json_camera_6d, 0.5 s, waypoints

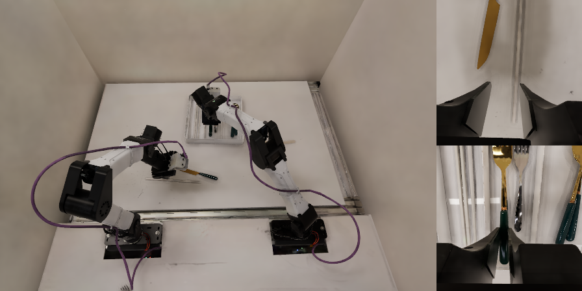R -34 -109 1100, -2 -7 100, 100 1 2, 12. L -202 109 985, 48 43 76, -4 88 -47, 39. Camera 954, 1 -52 -86
{"right": {"position": [-0.034, -0.109, 1.100], "rotation": [0.012, -0.997, -0.073, 1.000, 0.011, 0.023], "gripper": 0.012}, "left": {"position": [-0.202, 0.109, 0.985], "rotation": [0.874, -0.198, -0.444, -0.039, 0.881, -0.471], "gripper": 0.039}}

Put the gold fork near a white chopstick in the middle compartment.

{"right": {"position": [-0.036, -0.103, 1.118], "rotation": [0.030, -0.995, -0.100, 1.000, 0.029, 0.010], "gripper": 0.000}, "left": {"position": [-0.199, 0.139, 1.003], "rotation": [0.857, -0.229, -0.461, -0.055, 0.850, -0.525], "gripper": 0.040}}
